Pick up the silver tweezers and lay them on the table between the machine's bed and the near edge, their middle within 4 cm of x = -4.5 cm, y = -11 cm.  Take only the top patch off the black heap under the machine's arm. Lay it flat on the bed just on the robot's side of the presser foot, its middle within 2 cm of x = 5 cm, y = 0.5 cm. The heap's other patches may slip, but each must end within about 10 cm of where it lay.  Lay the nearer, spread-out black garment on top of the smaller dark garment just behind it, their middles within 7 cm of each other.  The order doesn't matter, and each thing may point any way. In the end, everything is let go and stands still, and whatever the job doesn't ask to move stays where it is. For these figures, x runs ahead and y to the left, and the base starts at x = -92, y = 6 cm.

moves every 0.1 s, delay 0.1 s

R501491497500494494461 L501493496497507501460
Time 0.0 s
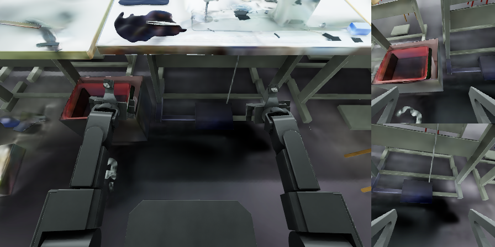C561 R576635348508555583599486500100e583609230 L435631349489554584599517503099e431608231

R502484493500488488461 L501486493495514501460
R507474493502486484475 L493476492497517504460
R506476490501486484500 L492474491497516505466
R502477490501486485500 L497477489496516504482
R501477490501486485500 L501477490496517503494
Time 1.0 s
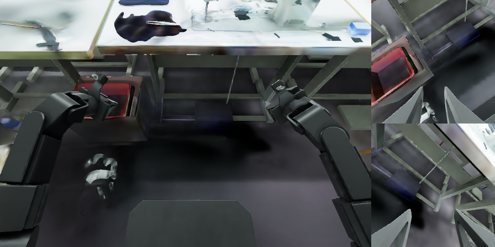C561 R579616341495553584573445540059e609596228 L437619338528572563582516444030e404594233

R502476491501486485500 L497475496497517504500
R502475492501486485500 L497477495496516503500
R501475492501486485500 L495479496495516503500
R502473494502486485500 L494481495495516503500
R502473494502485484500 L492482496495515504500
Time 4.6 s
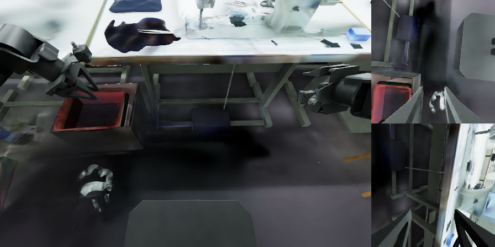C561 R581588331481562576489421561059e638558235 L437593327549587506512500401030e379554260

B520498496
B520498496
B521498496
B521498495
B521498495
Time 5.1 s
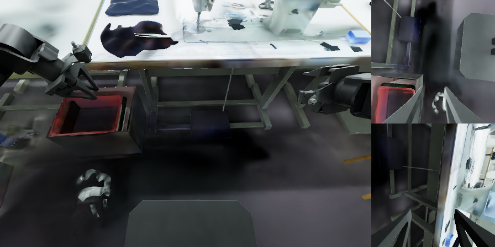C560 R583586331480562576489421561059e640556235 L439591326549587506513500401030e381552259

B520498496
B520498496
B520498496
B520498496
B520498496
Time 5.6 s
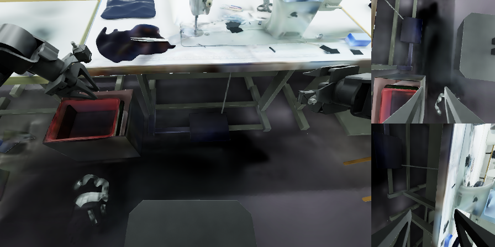C560 R582585331481562576489421561059e638556235 L437591327549587506512500401030e379551260

B520498495
B520498495
B520498496
B520498496
B520498496
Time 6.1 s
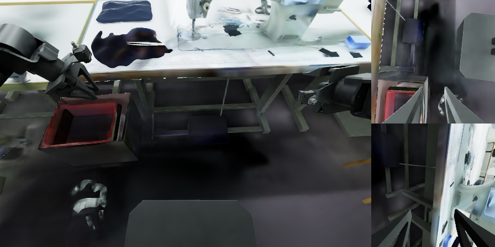C561 R586586331481562576489421561059e642557235 L441592327549587506512500401030e383552260

B520498496
B520497496
B520497495
B520497495
B520498495
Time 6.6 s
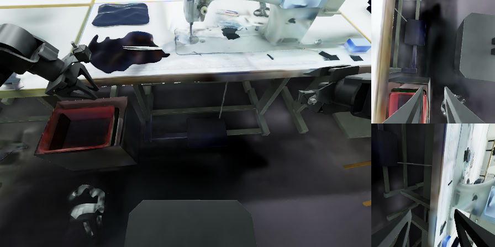C560 R579588331482562577490421561059e635558235 L435593329549587505511500401030e376554263

B520498496
B520498496
B520498496
B521498496
B521498496
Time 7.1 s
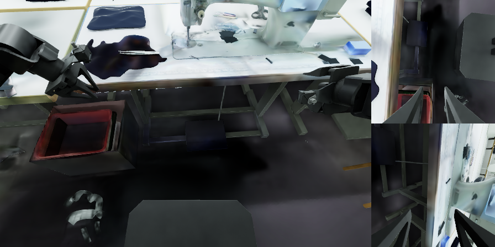C560 R582586330481562576489421561059e638556234 L437592326549587506512500401030e379552259

B521498496
B520498496
B520498496
B520498495
B520498495
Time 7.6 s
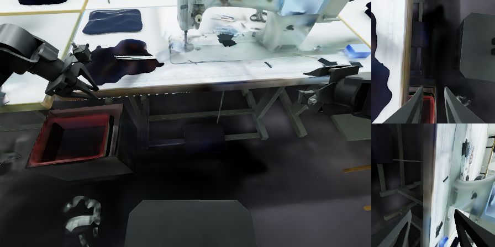C560 R584584337480562576489421561059e641554241 L439589332549587506512500401030e382550265

B520498496
B520498496
B520498496
B520498496
B520498495
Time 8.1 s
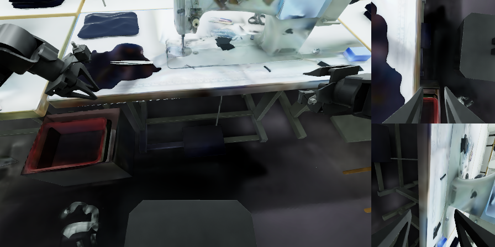C560 R581586331482562576490421561059e637557234 L437592328549587505511500401030e378552262

B520498495
B520498496
B520498496
B520498496
B521498496
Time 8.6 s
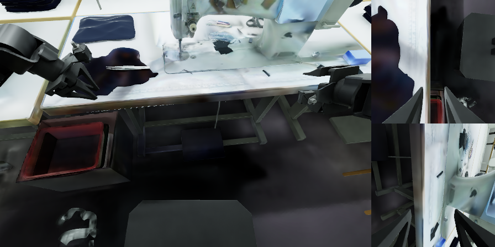C560 R583585332481562576490421561059e639556235 L439591329549587505511500401030e380551263

B521498496
B521498496
B520498495
B520498495
B520498495
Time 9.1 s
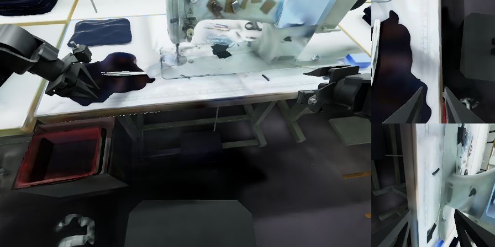C560 R582585332481562576490421561059e637555236 L437590329549587505511500401030e379551263

B520498496
B520498496
B520498496
B520498496
B520498496
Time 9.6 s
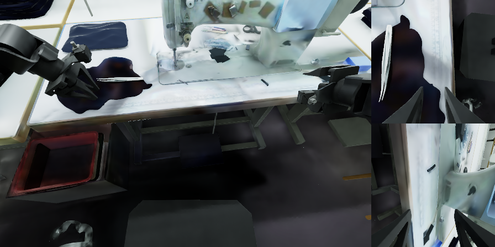C560 R583587329482562577490421561059e638557233 L438592326549587505511500401030e379553261

B520498496
B520498495
B521498495
B521498496
B521498496
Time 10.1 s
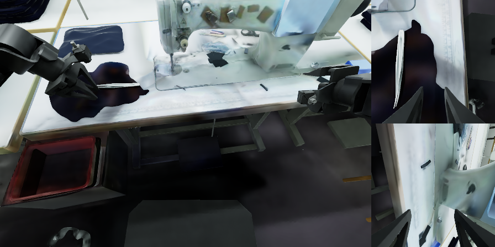C560 R580586330481562576489421561059e636557234 L436592326549587506512500401030e378552260

B520498496
B520498496
B520498496
B520498496
B520498495
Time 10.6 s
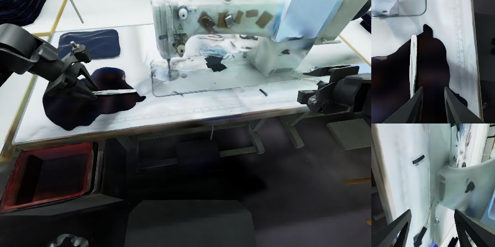C560 R584588330480562576489421561059e641559235 L440594325549587506513500401030e382554258

B520498495
B520498496
B515498497
B511498498
B506499499
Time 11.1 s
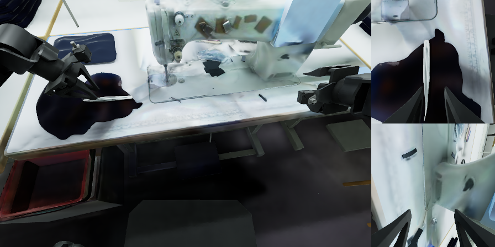C560 R582584334480562576489421561059e638554238 L437589329549587506512500401030e379550262

hold
hold
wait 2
L500508503
L500514505
L502516505
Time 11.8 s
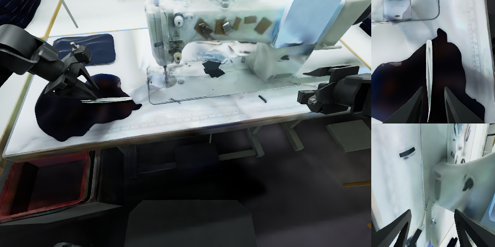C559 R585590335480562576489421561059e642560239 L440596330548587506512500401030e383556263

L506515503e503503504
L505513502e502500503
L501511500
L500505503
L503506502
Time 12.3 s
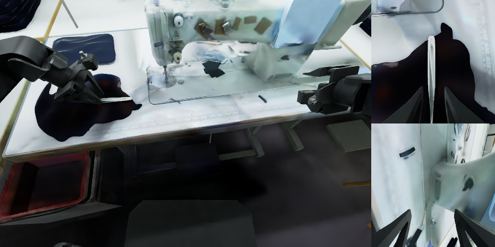C559 R585590335480562576489421561059e642560239 L441602331549587505513499401030e385558264

L506508501
L507507501
L505508500
L504506499
L503503500
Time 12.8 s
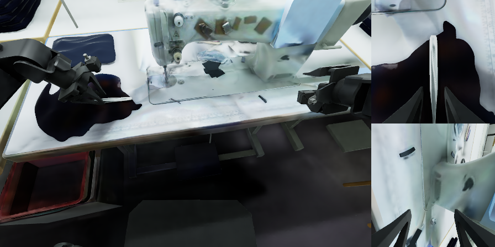C559 R585590335480562576489421561059e642560239 L441604332548587506513500401030e386559265

L503503499
L503503499
L503503499
L503502499
hold
hold
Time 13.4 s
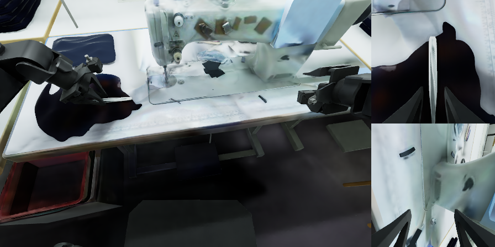C559 R585590335480562576489421561059e642560239 L442605332549587506513499401030e386560265

hold
L500500500501500500495
L500500500501500500495
L501500499500501500490
L502499500500501500490
L501499501500500500490
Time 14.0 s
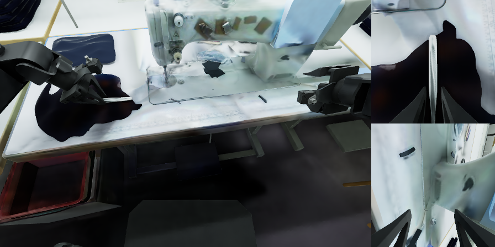C559 R585590335480562576489421561059e642560239 L442605332549587506513500401018e386560264

L500498501501500500492
L500499501501500500494
L501499500500500500495
L501499500500500500495
L500499500500500500495
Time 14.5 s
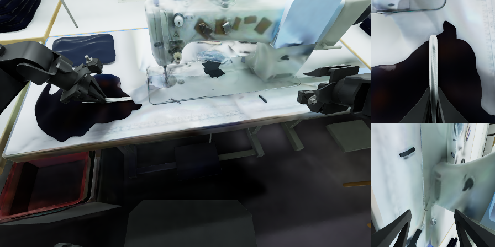C559 R585590335480562576489421561059e642560239 L442605332549587506513500401009e386560265

L500492500500500500505
L499486499
L499477497
L499470493
L496479494502501502500
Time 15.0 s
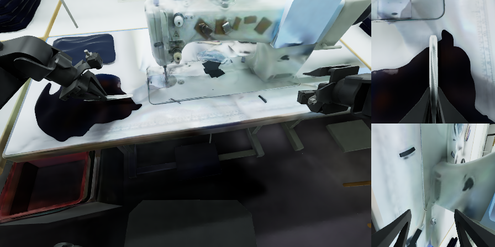C559 R585590335480562576489421561059e642560239 L444601331550586505514498401009e386558265

L496490497502501502500
L497497498
L497497498
L497497498
L496498499
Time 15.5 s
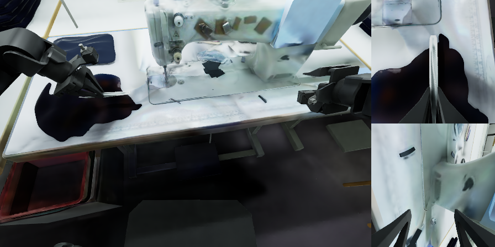C559 R585590335480562576489421561059e642560239 L444597331550587506513499401009e384556264

L496498499
L497498500
L499498500
hold
hold
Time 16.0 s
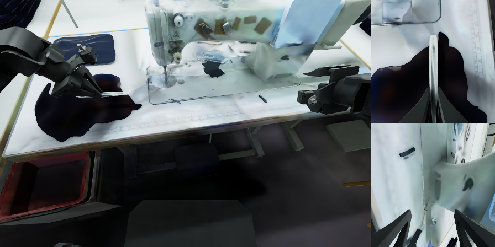C559 R585590335480562576489421561059e642560239 L443597330549587506513500401009e383555264

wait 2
L513500494500497500500
L527501489500494500500
L539502479500497499500
L528505482
L529502484500499498500e501505498
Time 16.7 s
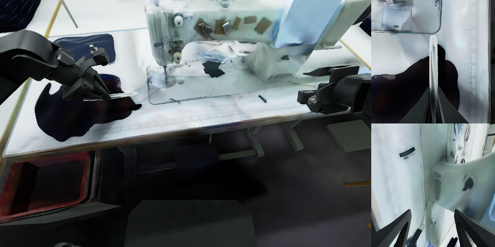C559 R585590335480562576489421561059e642560239 L451596327547588510522500402009e383557262

L535502487500494498500e503507500
L542504477500497500500
L531505480
L537504483499501497500
L539506489499496498500
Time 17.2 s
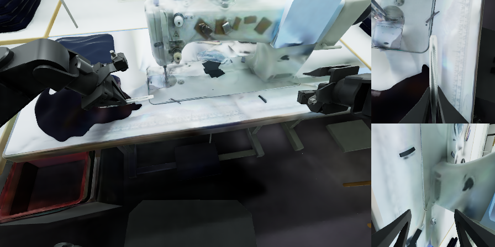C559 R585590335480562576489421561059e642560239 L462595323545588517532502405009e385559262

L548506484499497497500e518520514
L538505484498500497500e512510512
L533503490499501498500
L537500501501497498500
L549499500501498497500
